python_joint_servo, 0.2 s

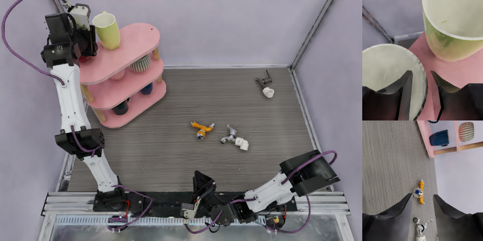R joints 109 83 20 42 63 -53, 65 -4 133, 69 70 -17, 34 -11 94, 31. L joints 13 108 139 -58 14 13, 477 377 416, 90 -5 -44, -10 -99 -11, 25. Camera -198 32 991, 52 2 -86, 0 -100 -2
right.servo_j([1.905, 1.448, 0.348, 0.733, 1.092, -0.930])
right.gripper.move(0.031)
left.servo_j([0.225, 1.881, 2.421, -1.007, 0.244, 0.235])
left.gripper.move(0.025)

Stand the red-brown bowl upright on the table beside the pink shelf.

right.gripper.move(0.032)
left.servo_j([0.217, 1.871, 2.415, -0.986, 0.252, 0.242])
left.gripper.move(0.000)
